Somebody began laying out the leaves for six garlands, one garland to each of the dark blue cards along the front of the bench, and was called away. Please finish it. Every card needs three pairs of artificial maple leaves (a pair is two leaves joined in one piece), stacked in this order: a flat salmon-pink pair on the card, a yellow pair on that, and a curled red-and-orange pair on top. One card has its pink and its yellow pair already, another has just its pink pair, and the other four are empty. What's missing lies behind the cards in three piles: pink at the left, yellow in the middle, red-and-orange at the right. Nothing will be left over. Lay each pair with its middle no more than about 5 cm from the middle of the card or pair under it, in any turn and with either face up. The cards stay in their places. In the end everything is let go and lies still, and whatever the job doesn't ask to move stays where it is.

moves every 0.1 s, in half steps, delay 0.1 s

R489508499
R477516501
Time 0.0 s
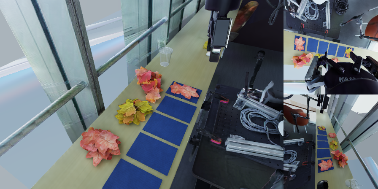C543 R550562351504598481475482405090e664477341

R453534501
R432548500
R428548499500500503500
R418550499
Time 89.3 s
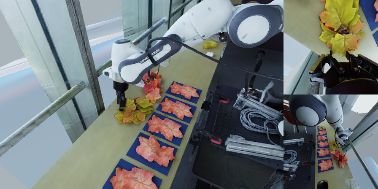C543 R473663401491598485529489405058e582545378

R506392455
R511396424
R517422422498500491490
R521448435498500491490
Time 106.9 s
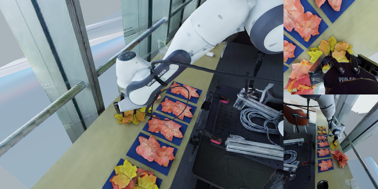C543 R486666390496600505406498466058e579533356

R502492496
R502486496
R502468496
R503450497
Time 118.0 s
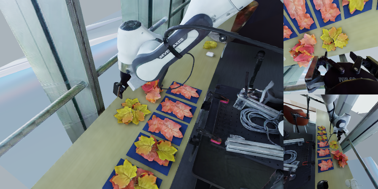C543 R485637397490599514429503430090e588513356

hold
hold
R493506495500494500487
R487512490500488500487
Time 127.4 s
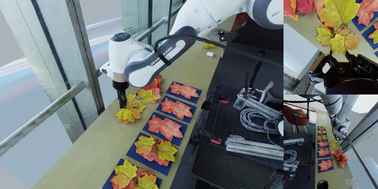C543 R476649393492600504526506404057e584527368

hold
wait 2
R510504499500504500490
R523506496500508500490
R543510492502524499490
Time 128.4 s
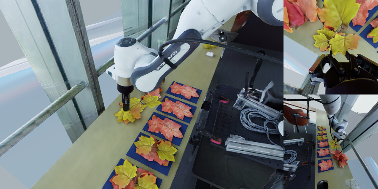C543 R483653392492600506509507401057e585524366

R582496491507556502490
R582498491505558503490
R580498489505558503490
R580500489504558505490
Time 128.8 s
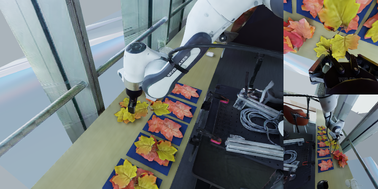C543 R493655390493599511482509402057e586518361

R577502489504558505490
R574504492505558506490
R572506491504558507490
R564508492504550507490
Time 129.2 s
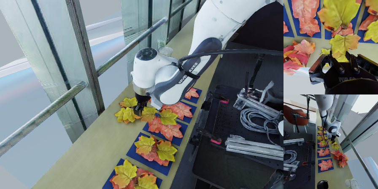C543 R503658388495599515455511411057e588514356

R559510495502540506490
R547510497503526503490
R537510500503516503490
R523508502501510502490
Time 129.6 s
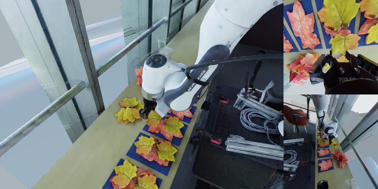C543 R512661387496598517439511421057e588513351

R514508504501506502490
R505508506
R498508507
R495510507
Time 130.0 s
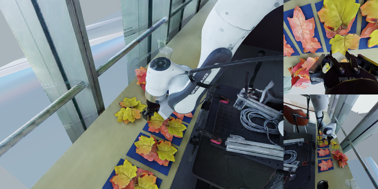C543 R515663386496598517438511422057e588513351

R494512508
R494514508
R491514508
R491512508501504502524
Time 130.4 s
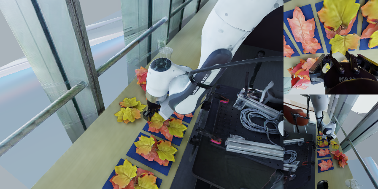C543 R516664386496598517438511422057e588513351

R489508509501504502524
R488506508501504502524
R488506508501502502515
R488506508501502502505
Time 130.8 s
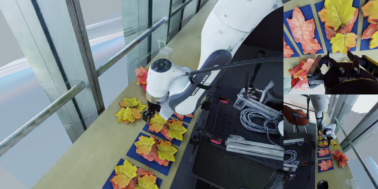C543 R516665386496598517437510423078e588514351

R488506508
R488504508
R490502506
R494502505
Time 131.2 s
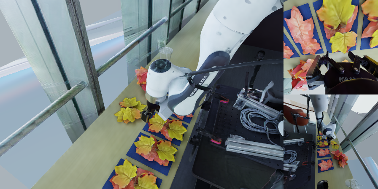C543 R515665386495598517436510424081e587514350

hold
hold
hold
R503484497
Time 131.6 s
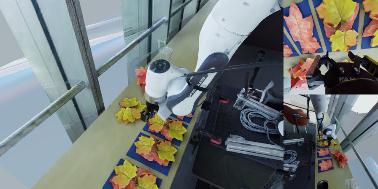C543 R514666387495598518437511423081e587515350

R505472493
R501438489500498500500
R503406485499496498500
R489404491496480493509
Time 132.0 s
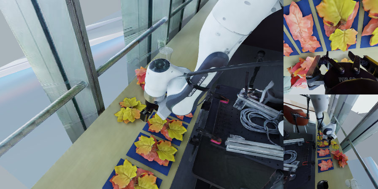C543 R513663387494598518437511423081e587514350

R482414497494466490509
R474434507491454487507
R466454513490450488500
R462466517490446488500
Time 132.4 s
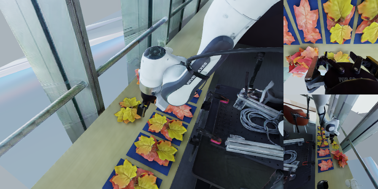C543 R508653387494599515451511414090e591509351

R457470518490446488500
R455472518491444489500
R449474517491444489500
R446478517492444491500
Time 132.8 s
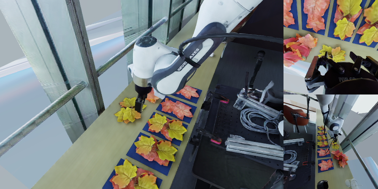C543 R502648389496599509477508403090e591510358

R445482518492444491500
R443482520491444492500
R443482523491444492500
R441482524490444495500
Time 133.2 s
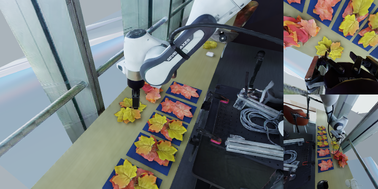C543 R494645391497600504505504400090e590513363

R444482524492446497500
R457488521495460497500
R463490518495468497500
R466490516496472498500
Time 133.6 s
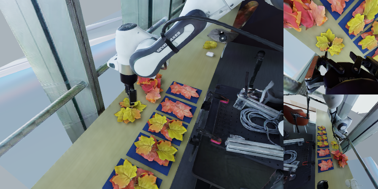C543 R487643394498600499530499405090e588518368

R469488513496476498500
R473488515497478497500
R479488515499484498500
R479488515499488498500
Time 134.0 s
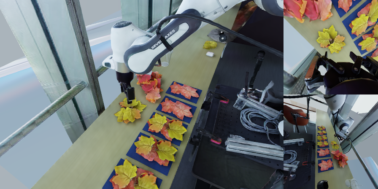C543 R483642394499600496541497409090e587521370

R482488516499492498500
R482488516500494497500
R485490513
R489492512
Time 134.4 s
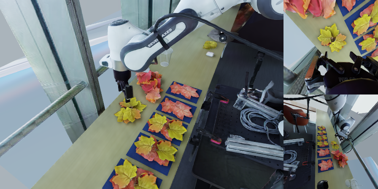C543 R481641395499600496545496411090e586524371

R493494511
R498494510
R501492510
R501492510
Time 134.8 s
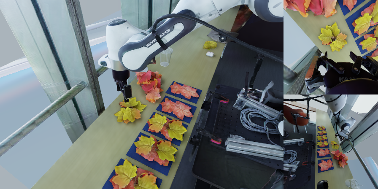C543 R479641396499600496546496411090e586525371

R501492507
R501494507
R501498502
hold
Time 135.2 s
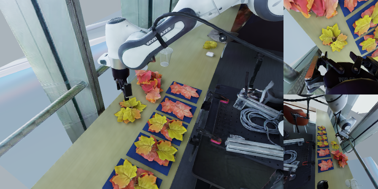C543 R480640397500600496547496412090e586525372

R500502497
R500502497
hold
hold
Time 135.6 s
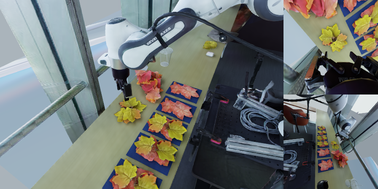C543 R480640397500600496546496411090e586525373

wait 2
R505504509
R510508518
R524518543
R536528564
R533526556
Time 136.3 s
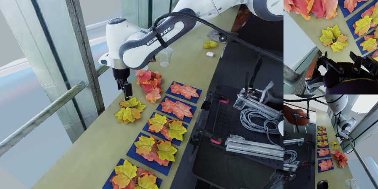C543 R481641399501600496545496411090e586526374

R536534561
R538542562
R539548564501494502500
R539562561501494502500
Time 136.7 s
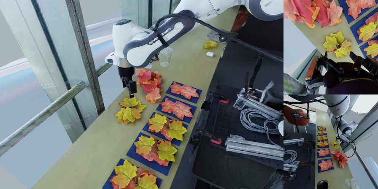C543 R486646408502600495544495410090e587527378

R535574557501494502500
R525562542501494504500
R515564527501494504500
R507562515503494503500
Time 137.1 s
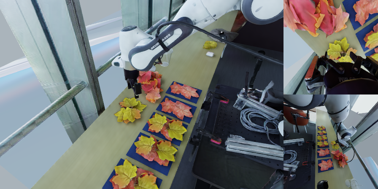C543 R491655416503600495544494410090e587531382

R502546509503494503500
R498544507503494503500
R494538508503494503500
R492530509504496505500
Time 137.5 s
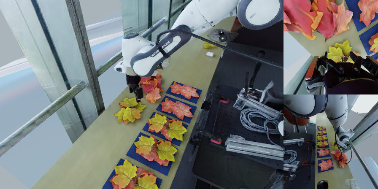C543 R493662416503600494544494411090e587535383

R491530511504496505500
R491528508504496505500
R492524509504496505500
R492524509504494505500
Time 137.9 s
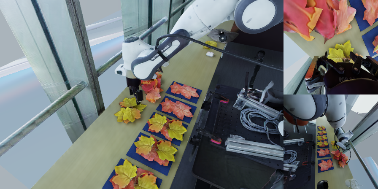C543 R493667416503600494544494411090e586538383

R492522509504494505500
R492518509503494503500
R492518509503496503500
R492518509504496502500
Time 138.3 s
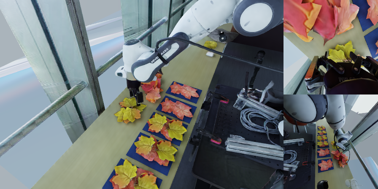C543 R493669416502600494544494411090e586540384

R494514508504496502500
R494510508505496503500
R494506508505496503500
R494504508505496503500
